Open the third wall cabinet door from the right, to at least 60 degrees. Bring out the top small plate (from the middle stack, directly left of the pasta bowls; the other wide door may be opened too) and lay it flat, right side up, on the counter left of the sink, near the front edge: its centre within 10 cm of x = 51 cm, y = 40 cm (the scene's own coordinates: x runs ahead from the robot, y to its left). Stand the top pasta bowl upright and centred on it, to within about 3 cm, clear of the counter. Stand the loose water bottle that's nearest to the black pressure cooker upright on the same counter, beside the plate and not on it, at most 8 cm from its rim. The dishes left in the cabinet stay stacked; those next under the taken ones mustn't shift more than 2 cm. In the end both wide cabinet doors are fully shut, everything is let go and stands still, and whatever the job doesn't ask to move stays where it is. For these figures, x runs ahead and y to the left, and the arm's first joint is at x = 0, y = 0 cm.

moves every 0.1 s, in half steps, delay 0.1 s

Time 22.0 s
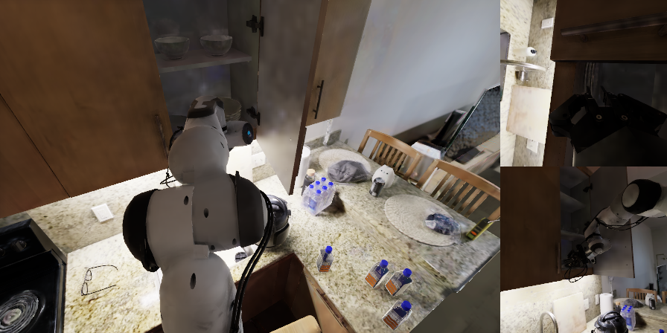C537 R437625468428536559472407523027e483573316

R504500501
hold
hold
hold
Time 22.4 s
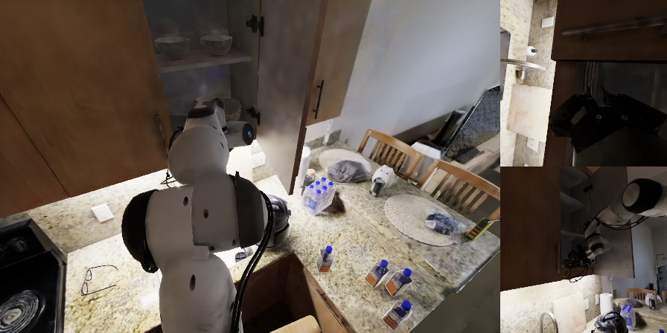C537 R438625468428536559472407523027e483573315

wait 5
R494500506
R488500510
R482500516
R477500522
R477502528
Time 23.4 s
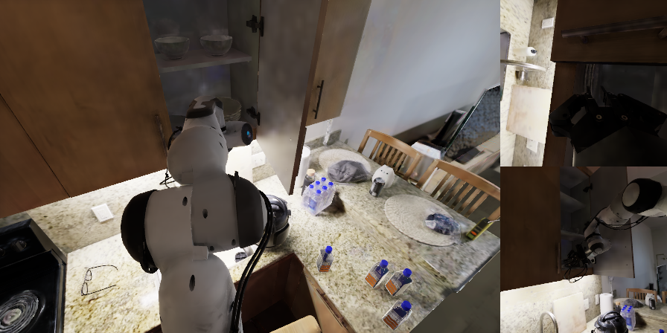C537 R436625467427536559472407522027e482574316

R478500532
R487500531
R492500530
R496500526
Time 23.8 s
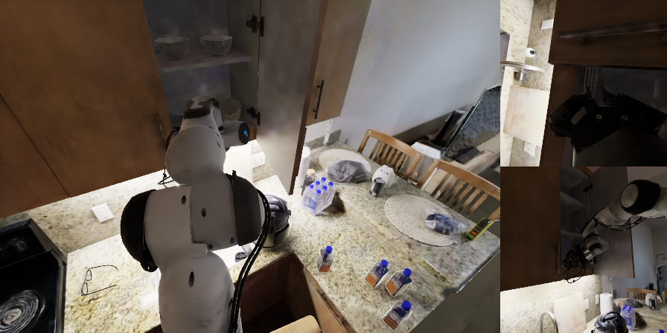C537 R434625468427536558472407522027e481574317

R497498524
R498498521
R498498521
R498500520
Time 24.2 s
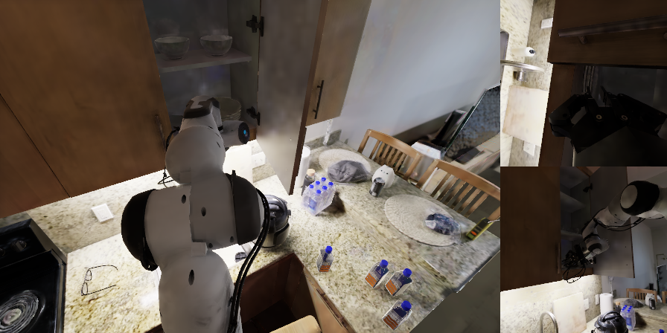C537 R434625469427536559472407522027e481575318

R496500514
R496502507
hold
hold
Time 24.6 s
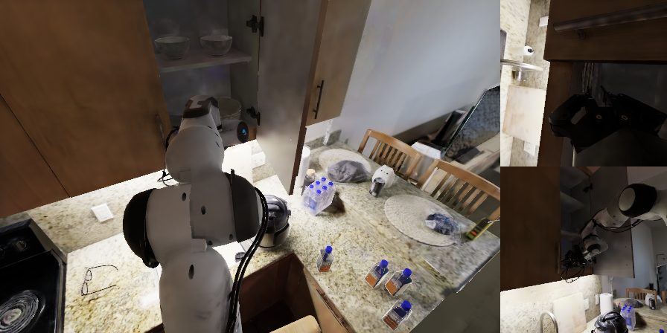C537 R433626472428536559473407523027e481576319

R503498497
R503498497
R503498497
R503500497
R503500497
R503500497
R503500495
R501500496
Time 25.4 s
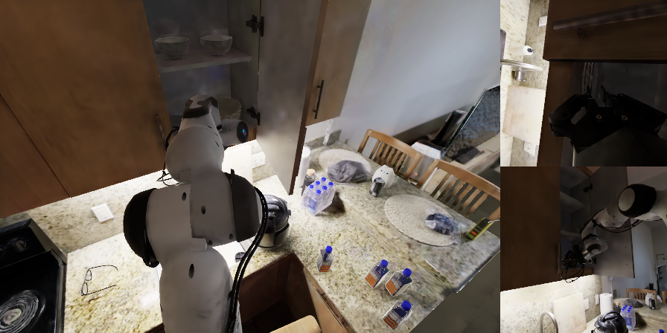C537 R434625472428536560473407523027e481576319

R499500496
R498500494500498500473
R499498496500498500473
R501500496500500500476
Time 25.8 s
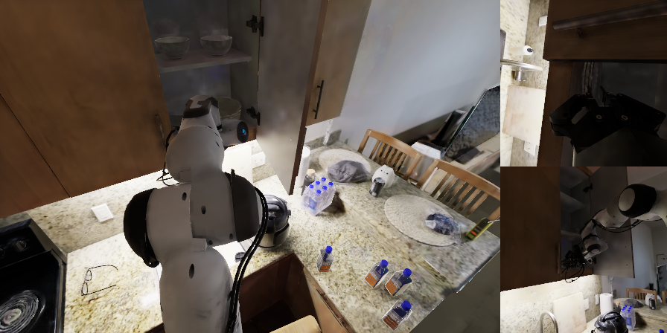C537 R434625472428536559473407523014e481576319

R501500496500500500486
R499500496500498500495
R499500496500498500495
R499500496500498500495
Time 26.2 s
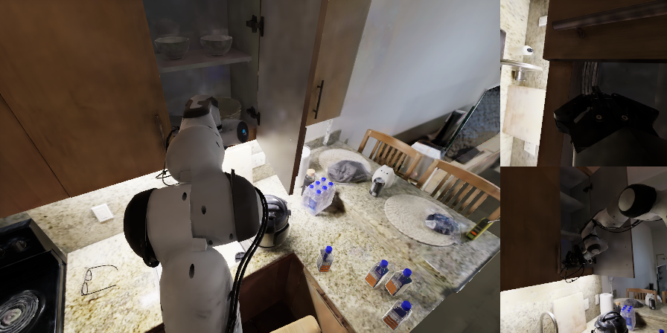C537 R434625472428536559473407523005e481576319

R499500496
R499500496
R499500496
R499500496
R499500496
R499500496
R499500496
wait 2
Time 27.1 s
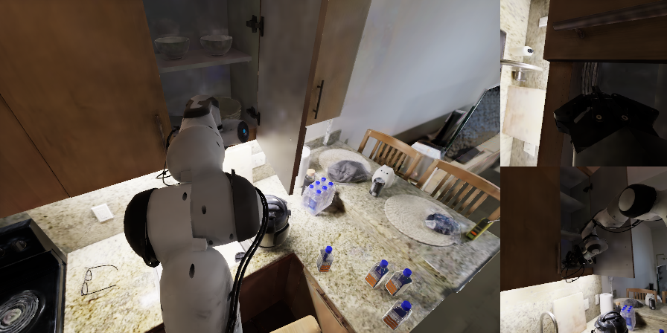C537 R433625471427535559473406523005e481575319

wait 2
R500478500503500503495
R499456502506502506495
R499420504510502512495
R498388507513502515495
R499376509514502517495
R498374513512502519495
